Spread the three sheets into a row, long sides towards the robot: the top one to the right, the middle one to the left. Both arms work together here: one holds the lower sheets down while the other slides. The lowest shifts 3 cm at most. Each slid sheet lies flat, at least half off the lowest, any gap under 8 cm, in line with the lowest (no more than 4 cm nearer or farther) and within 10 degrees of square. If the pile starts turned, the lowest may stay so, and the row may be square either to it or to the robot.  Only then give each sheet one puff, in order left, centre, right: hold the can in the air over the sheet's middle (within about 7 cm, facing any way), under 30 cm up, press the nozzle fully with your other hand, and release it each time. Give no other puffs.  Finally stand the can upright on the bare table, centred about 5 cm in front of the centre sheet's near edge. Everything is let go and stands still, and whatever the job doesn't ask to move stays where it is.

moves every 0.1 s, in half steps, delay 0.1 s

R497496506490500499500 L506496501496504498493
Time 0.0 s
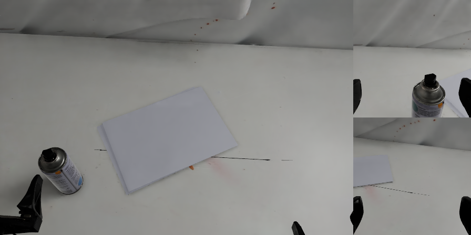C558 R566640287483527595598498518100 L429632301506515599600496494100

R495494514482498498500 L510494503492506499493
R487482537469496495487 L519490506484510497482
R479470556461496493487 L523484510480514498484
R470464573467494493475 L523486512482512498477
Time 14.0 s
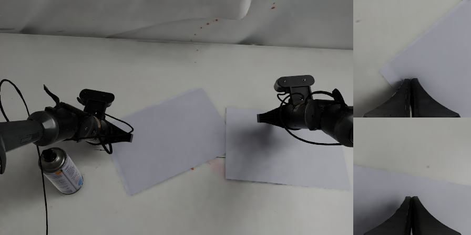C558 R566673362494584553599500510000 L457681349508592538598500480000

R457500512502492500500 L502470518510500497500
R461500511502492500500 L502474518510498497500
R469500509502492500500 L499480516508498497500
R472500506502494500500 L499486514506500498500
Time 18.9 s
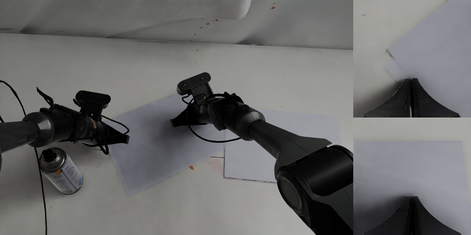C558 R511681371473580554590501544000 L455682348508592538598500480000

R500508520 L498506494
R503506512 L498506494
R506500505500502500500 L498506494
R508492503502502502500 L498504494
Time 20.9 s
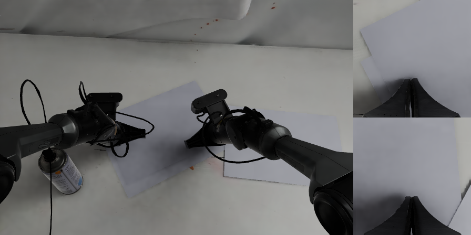C558 R522677350477586546590501543000 L463680347498592538600501503000

R511498469 L535466531515494493500
R510496473498498500500 L535464531513494493500
R506494479 L533464531513496491500
R505492484500498500500 L531464530513496491500
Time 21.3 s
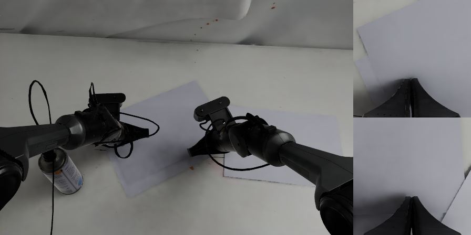C558 R523678345479588543590501544000 L465681348496592539600501507000

R507492483 L531466530513496491500
R507492483500500500500 L533466529513498491500
R507492483 L532468527511498493500
R503492490 L530468526511500493500
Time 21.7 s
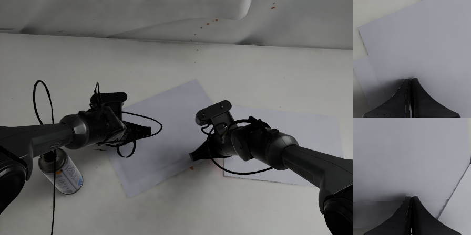C558 R525679342479589541590501544000 L466681349495591540600501510000

R501490494 L526468524511500491500
R500488498 L524468522511500491500
R498488498 L524468522511502491500
R498488498 L524468522509502493500
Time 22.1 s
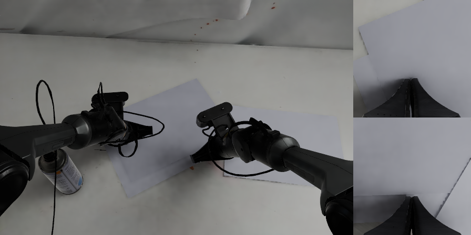C558 R525679341479589541590501544000 L466681349495591541599501510000

R498488498 L522470520509502493500
R498490500 L517474517507502493500
R498494502 L511482509506500496500
L507486507
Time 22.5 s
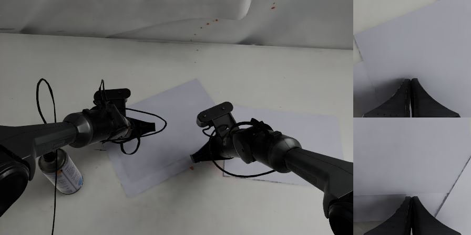C558 R525678341479588542590501544000 L468679351497590543600499510000

L504490506
L502494504
L502496502
hold
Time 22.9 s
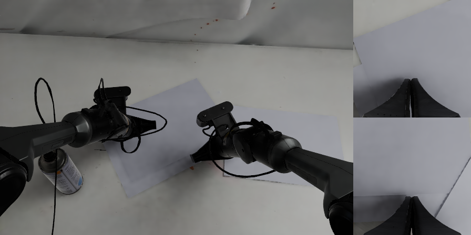C558 R525678341479588542590501544000 L469678351498590544600498510000

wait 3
R498510496498500498500 L500506502
R497522492494498497500 L500510504498500502500
R499528490494498497500 L500516502
R503534490492498495500 L498526498494502504500
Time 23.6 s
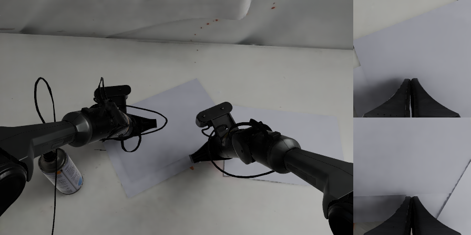C558 R524678341479588542590501544000 L470677352498589545599497510000

R503530492494498495500 L493534493492502505500
R503526494494500497500 L493534493493502507500
R503520494496500496500 L493532493492500505500
R504516496 L493532493492500505500
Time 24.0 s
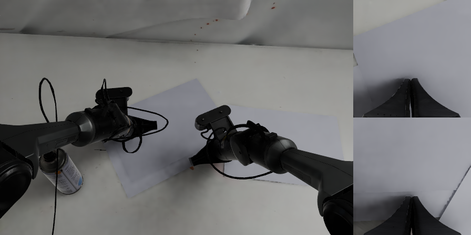C558 R524681340480589540590501544000 L469680352497590543599499510000

R504514496 L493526493494500504500
R504514496 L494522495494500504500
R502514496 L493522493494500504500
R502512498 L493522493494502504500
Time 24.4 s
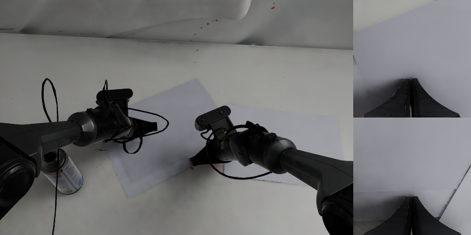C558 R524682340480590540590501544000 L469681352496591542599499510000

R502508498 L488520495494502504500
R502508498 L482522498494504504500
R502508498 L468520505494510504500
R502506498 L455522512494514502500
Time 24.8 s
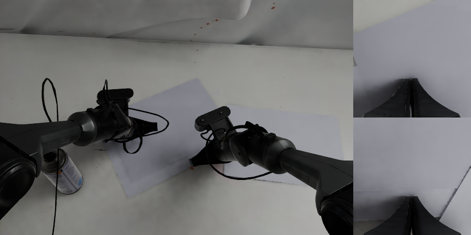C558 R524682340480590540590500544000 L469681353497590543600500507000

R502506498 L436522521494520502500
R502506498 L422522525496524502500
R502506498 L416526525496528504500
R502506498 L414528525496528504500
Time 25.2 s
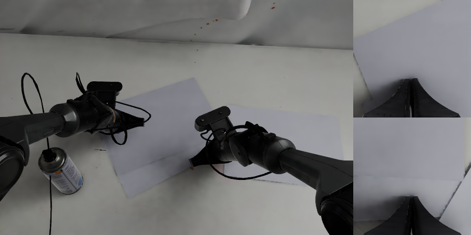C558 R524682340480590540590500544000 L459681359503590544600500494000

R502504498 L414526525496528504500
R502504498 L416526527496530502500
R502504498 L418526529496530502500
R502504498 L420526531498532500500
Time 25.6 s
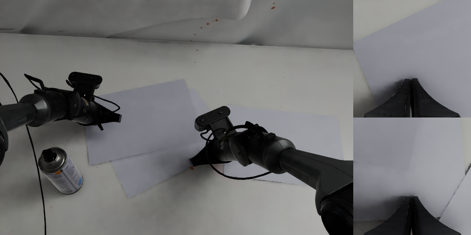C558 R524682340480590540590500544000 L446681366510589544597501477000

R502504498 L422524527496532500500
L422524523496532498500
L420522501494524499500
L418522479492516499500
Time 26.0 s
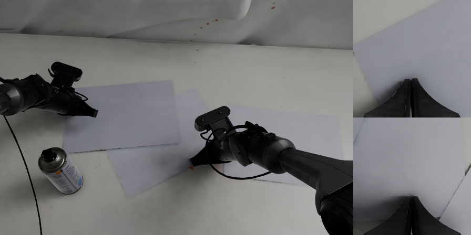C558 R524682340480590540590500544000 L432681372517588544592502461000

L425520468490510499500
L428522458488506499500
L429522448486504497500
L446522450488502497500
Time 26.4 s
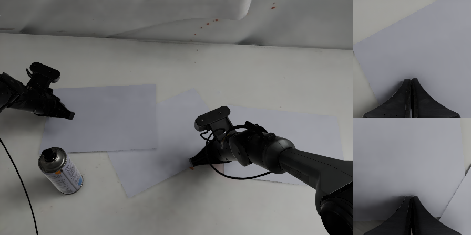C558 R524682340480590540590500544000 L419681369517589542591503458000

L462522455490502497500
L483520465490500497500
L496520472490500495500
R498490502502500502500 L502508480494500497500
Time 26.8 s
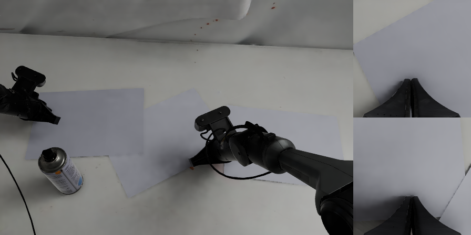C558 R524682340480590540590500544000 L414681367516589541590503457000

R499476506504500504500 L501494484498500496500
R495442512513500507500 L499460494506500499500
R490408519519498510500 L496428502514502501500
R489414517519500510500 L496444500512500501500
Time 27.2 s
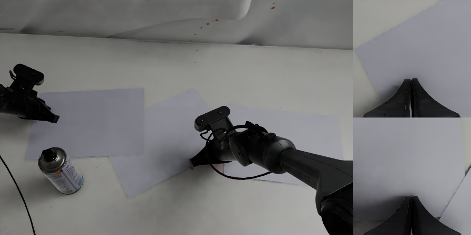C558 R524680340480589541590500545000 L414675368516588545590505457000

R491430515515500509500 L498476494
R493452513510500505500 L499504488
R495460510508500505500 L499512488496500496500
R495460510510500505500 L499512488
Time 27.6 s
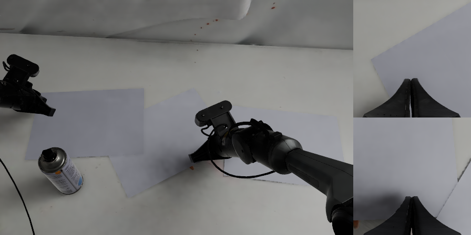C558 R524676341478588543589500545000 L414671368516586548590508457000

R493458513510500505500 L499510490
R495466510508500505500 L499510490
R497478508506500503500 L501508492
R497488506 L502506496
